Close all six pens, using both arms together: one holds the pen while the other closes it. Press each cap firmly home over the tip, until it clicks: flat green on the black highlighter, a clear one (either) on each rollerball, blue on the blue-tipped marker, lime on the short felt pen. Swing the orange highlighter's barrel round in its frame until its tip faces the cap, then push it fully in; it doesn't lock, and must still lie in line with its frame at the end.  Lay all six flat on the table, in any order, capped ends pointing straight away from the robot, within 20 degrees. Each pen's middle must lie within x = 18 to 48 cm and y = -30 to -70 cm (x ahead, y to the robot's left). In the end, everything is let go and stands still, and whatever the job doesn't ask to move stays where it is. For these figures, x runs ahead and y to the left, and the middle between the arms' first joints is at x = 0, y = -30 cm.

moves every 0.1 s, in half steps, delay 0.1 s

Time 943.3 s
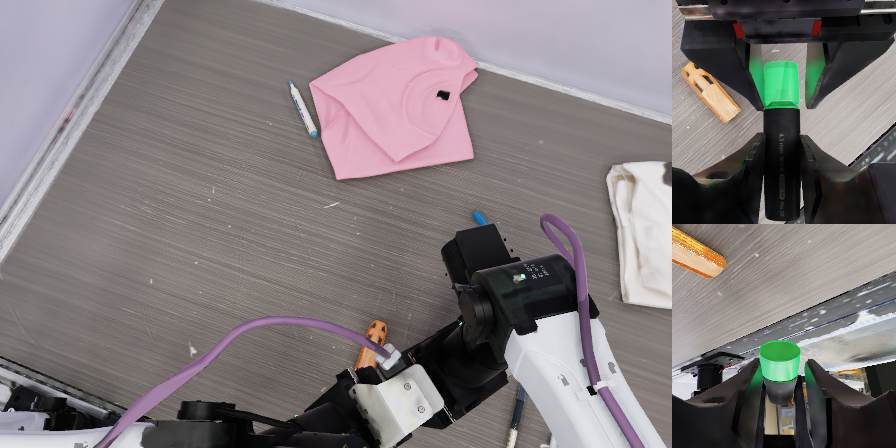C570 R516662252472592473552490415030 L510657250568566531550489414025

R513508506491504512500 L496508501
R510508505 L494506500
R510506505 L493506498
R510506505 L494506500
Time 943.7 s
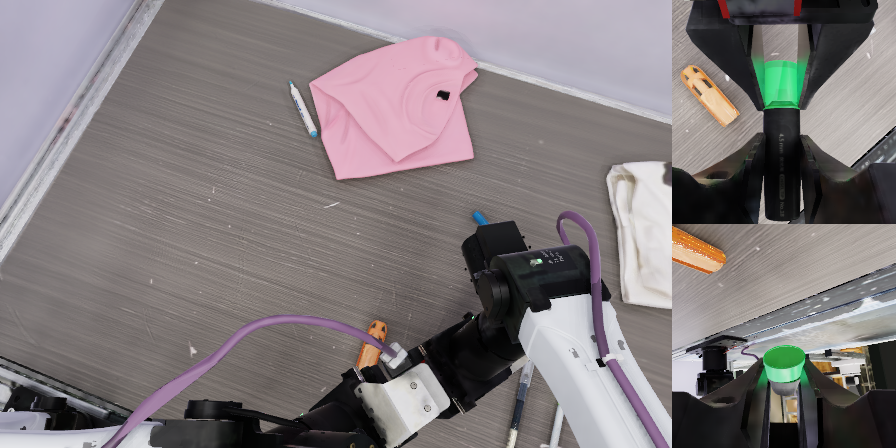C570 R517662253464588468551490415026 L511657250568567531550489414025

R510506505 L494506500
R510506505 L494506500
R510506503 L493506498
R510508503500502494500 L493506498
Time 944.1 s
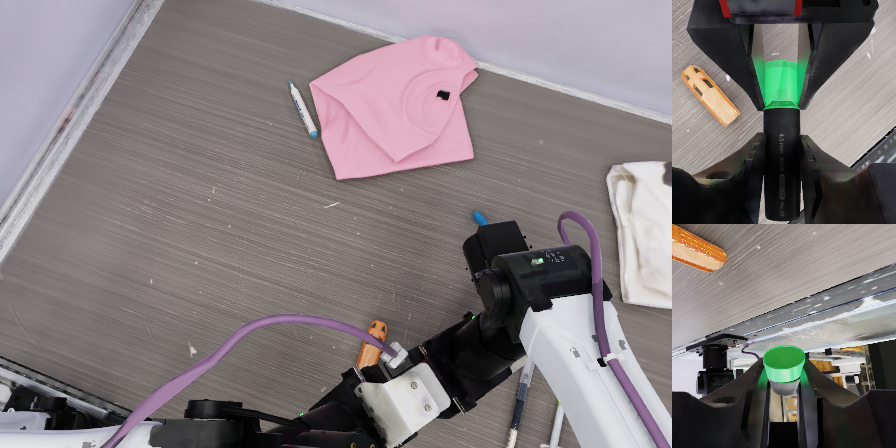C570 R517662253463587468551491415026 L511657250568567531550489414025

R510506503500502494500 L495506498
R510506503500502494500 L493506498
R510506503500502494500 L495506498
R507506502 L495506498
R507506502 L495506498
R507506502 L495506498
R507506502 L495506498
R507506502 L495506498
R507506502 L495506498
R505504502 L495506498
R505504502 L495504498
L496504499
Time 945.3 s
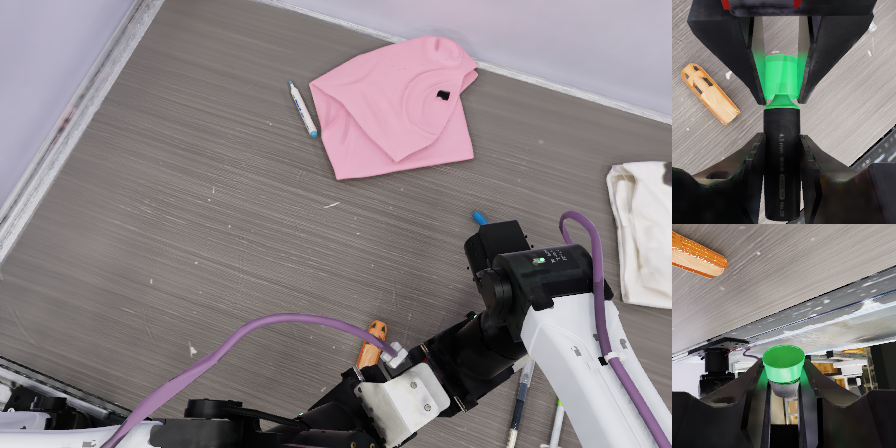C570 R518663254465588469550490414026 L510658250567568531550489414025

R492494495 L501500502
R487490492500498506500 L501498504
R487490492498498507500 L503498503
R487490492498498507500 L501498504
R489490493498500507474 L501498504
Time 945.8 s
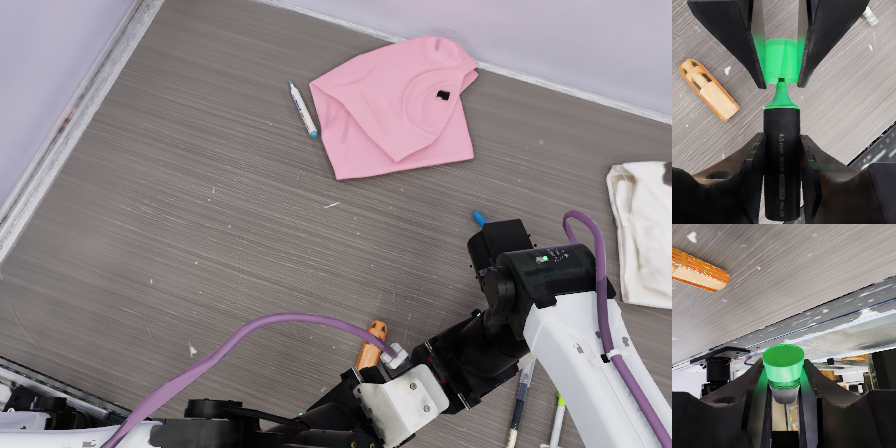C570 R519664254467589470549489414026 L510658250566568530550490414025

R490490495498500507474 L503498503
R487490492501500502476 L503498503504498494490
R486490490505500496476 L501500502505498492490
R488490491511498483476 L501502502510498481490
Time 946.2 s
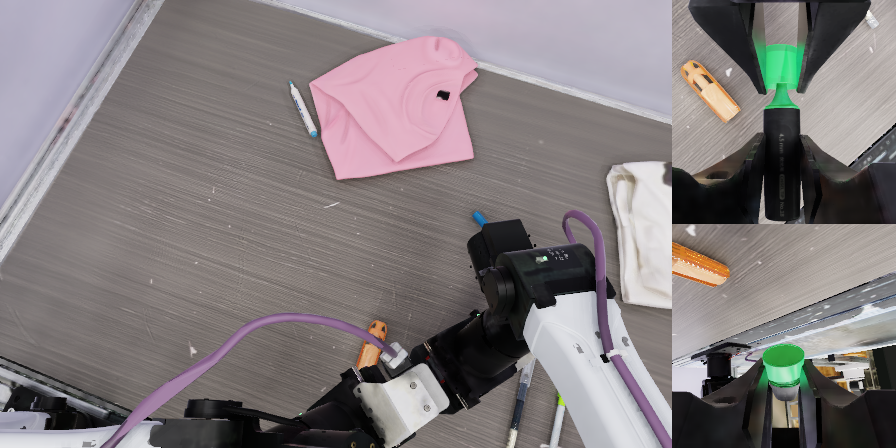C570 R518664254465589469549489414025 L510658250567568531550490414025

R494490494518500472490 L498504501517498470490
R501490497523502464490 L499502503522498462490
R508488499526502459490 L501500504526498459490
R510488498526504459490 L506500504526500461490
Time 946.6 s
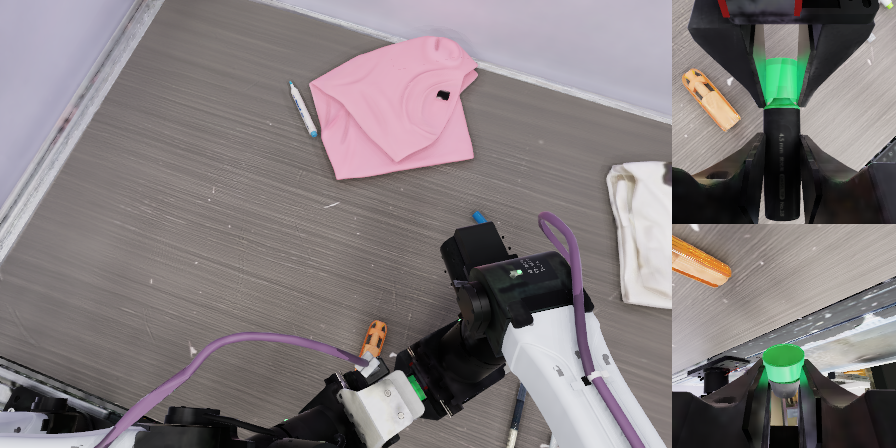C570 R516663253477594475550489414025 L509659250575556535550488414025

R511490500524504461490 L506500504525500463490
R509490501522504467490 L504498505523500468490
R508488499520502472490 L504496505520498472490
R506490500516502479490 L505494507514498480490
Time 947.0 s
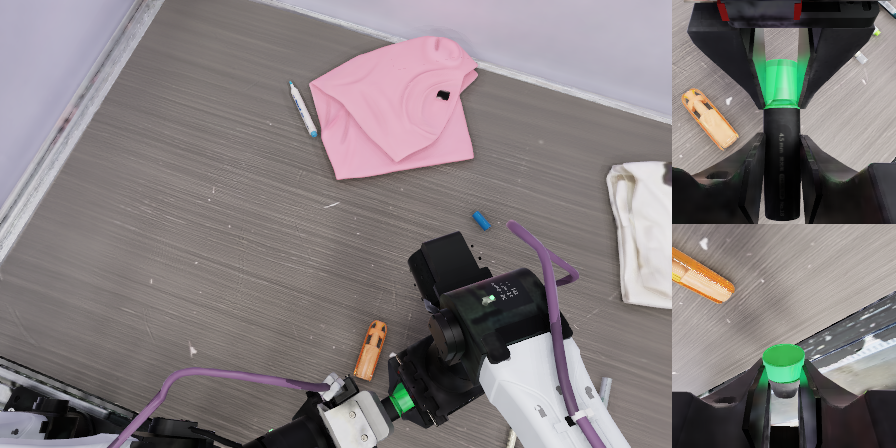C570 R517663253494598484547489413025 L509660250583539540547488413025

R507490502512500487490 L505494507510498488490
R507490502508500493490 L504494505508498493490
R504492501507500495490 L504494501506500494490
R504492501507500495490 L503494501504498494490
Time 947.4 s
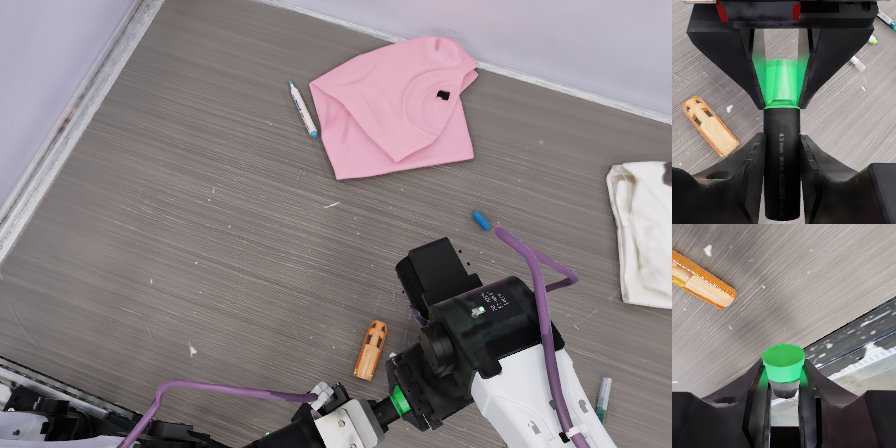C570 R517662253499599487546489412025 L510660250585534541547489412025

R504492501505500496490 L503494503504498494490
R504492499505500496490 L501494504
R502496499 L499498504
L499500504
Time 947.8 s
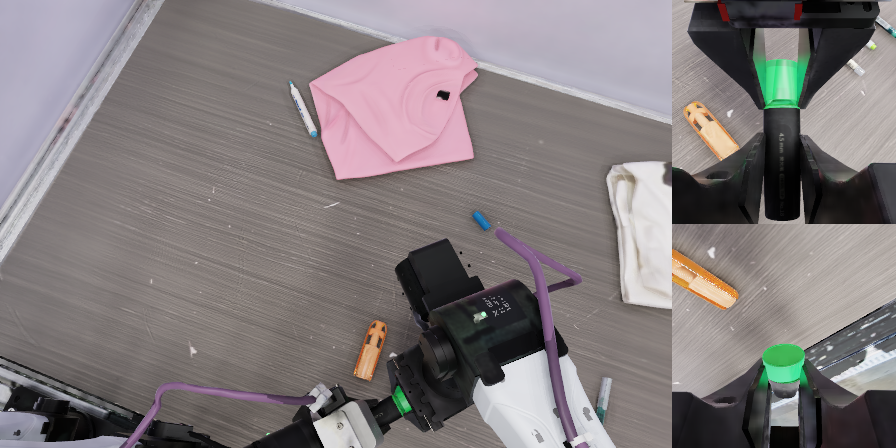C570 R517661254500599490546491412025 L510660250585531541547489412025

hold
hold
hold
hold
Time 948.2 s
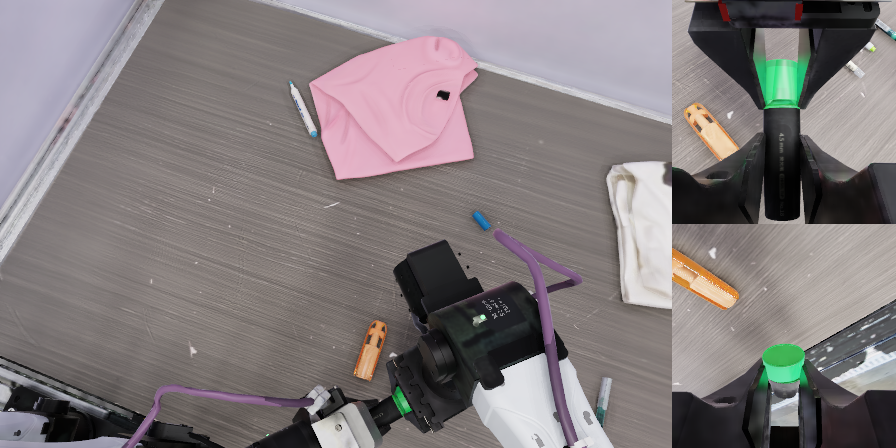C570 R517661254501600490546491412025 L510660250586531542547489412025

R499502498498500501514
R499500498498500501509
R502500499498500501508
R501500504
R507500508
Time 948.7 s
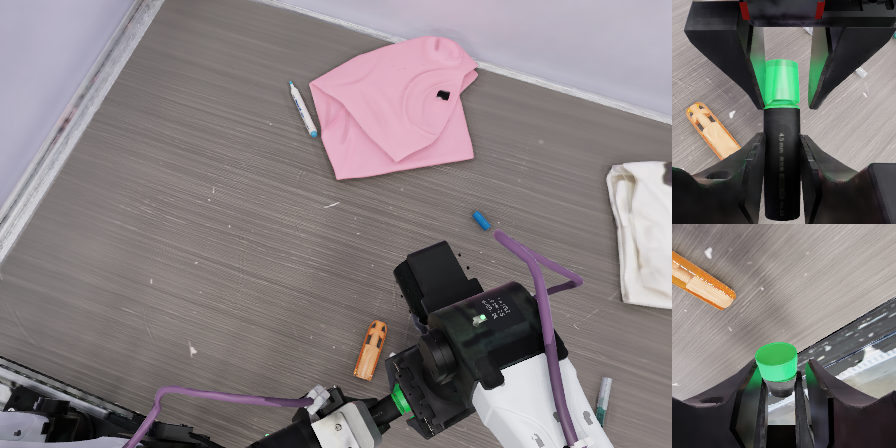C570 R518661253501599489546490412035 L510660250585531543547490413025

R512498510
R512498510
R512496510
R516496514
R515496512
R515498512
R512498510
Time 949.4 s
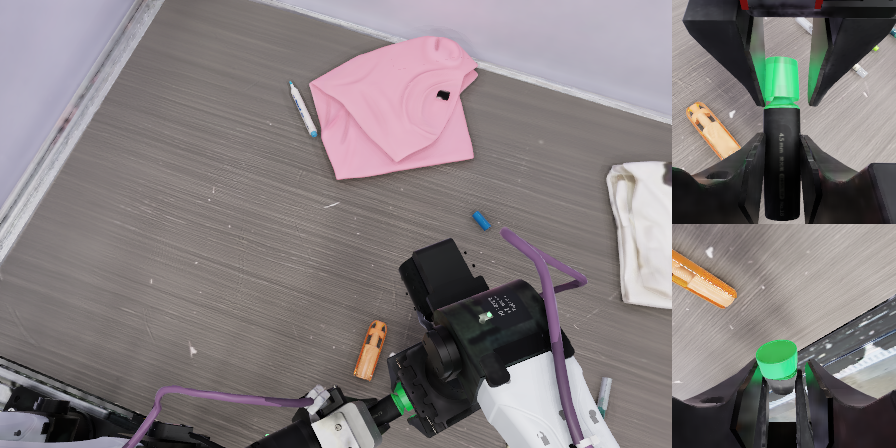C570 R518661253500599489545490411034 L510660250585531543547490413025

R512500510
R512500510
R512500510502498499466 L501496497
R510500509502498499466 L501496497
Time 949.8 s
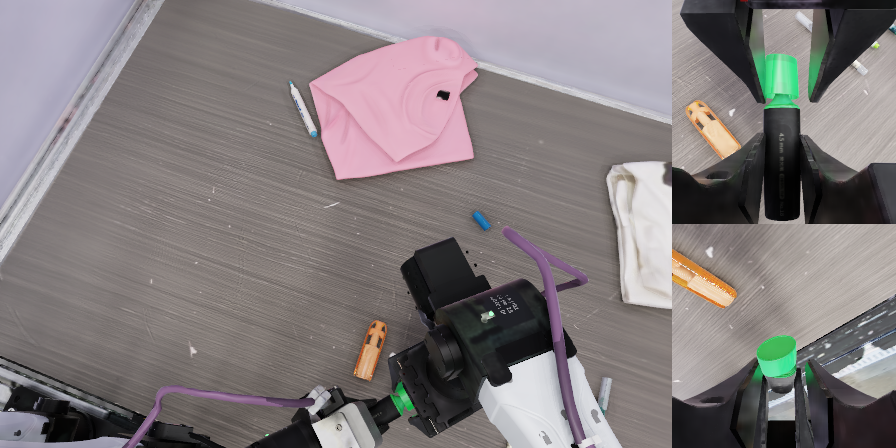C570 R518660254499599489546491412029 L510660250585532542547490412025

R508502504499496498478 L501494502
R504502501499496498478 L501494502
R503502501499498498478 L501494502
L501496502
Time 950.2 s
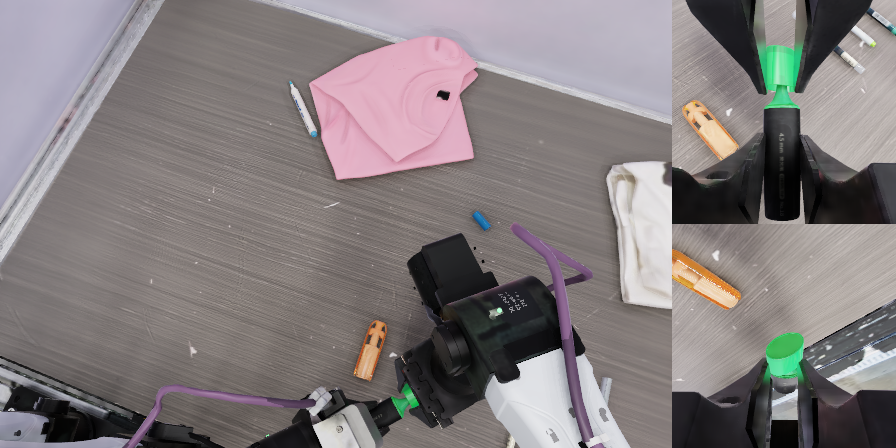C570 R519660254499599490547491412023 L510661250585532541546490412025

R503504501 L501496502
R502504499 L501496502
R502504499 L501496502
R502504499 L501496502
R502504499 L501496502
R502504499 L501496502
L501496502
L501496502
L501496502
L501496502
L501496502
L501496504
L501496504
L501496504
L501496504
L501496502
L501496502
L501496502
L501496502
L501496502
L501496502
L501496502
L501496502
L501496502
L495498498
L487498492
R504500501 L476502487
R508500504 L468504482
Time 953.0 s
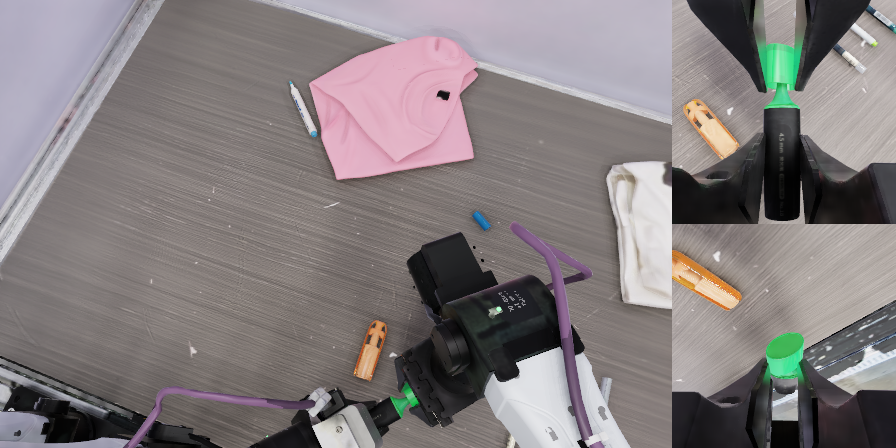C570 R519660255499599490547491412023 L509661250585532542547490412025

R518496508 L463506481
R526494514 L468506482
R528510526502500512490 L479510478485506505490
R527526539507500521490 L492516471471512513490
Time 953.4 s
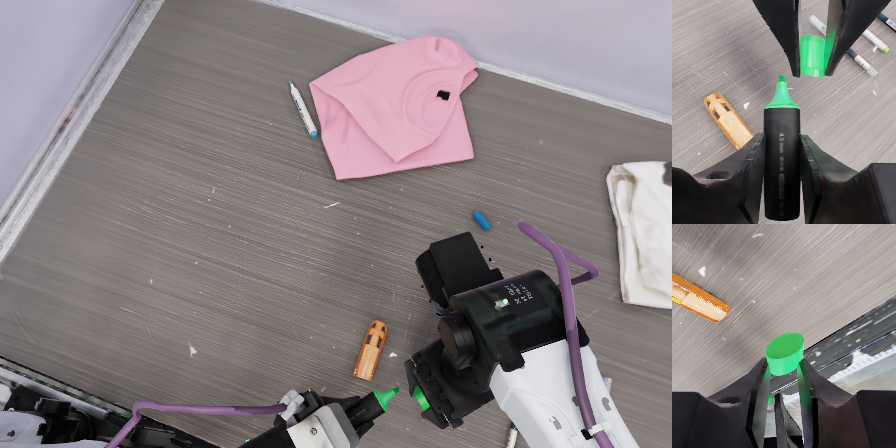C570 R523661253503599486546486413023 L505659251583529548552491415025

R517552543510498528490 L498516471459516517490
R503572544513496536490 L507510466451520518490
R485554546516496533490 L506514464459520517490
R475554549519496536490 L501522457456524520490
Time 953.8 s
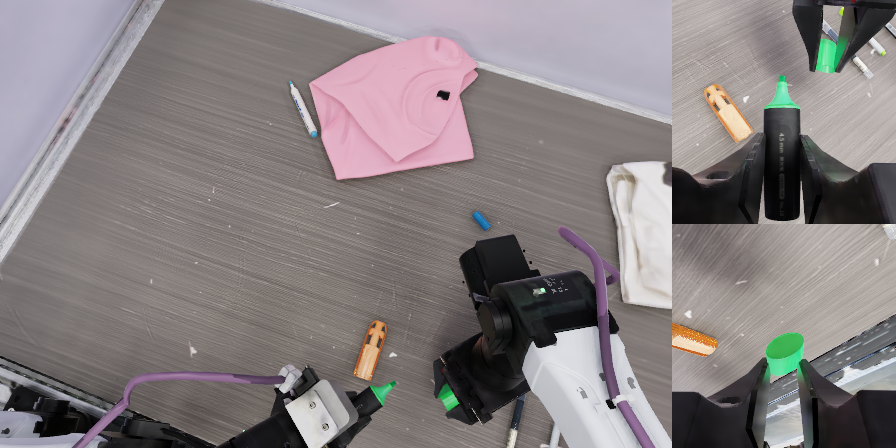C570 R531670253499598480546483413023 L504656253581536546555481418025

R471550555523498534490 L500526453454524521490
R473542548522498530490 L500522458460524519490
R474538546520500525490 L501514457457522516490
R473532548523500522490 L502512453453524517490
